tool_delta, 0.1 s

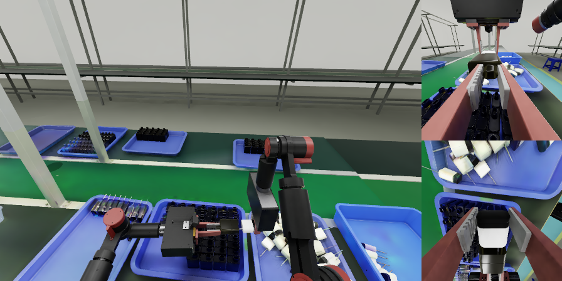R 147 529 364, 1 100 -1, 4 -1 -100, 37. L 20 538 353, 100 1 3, 3 0 -100, 17. Base. Camera 709, 0 51 86, 100 -1 0

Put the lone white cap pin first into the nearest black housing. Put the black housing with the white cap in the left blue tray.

R495501501500500500463 L500500500500500500483 B500500500
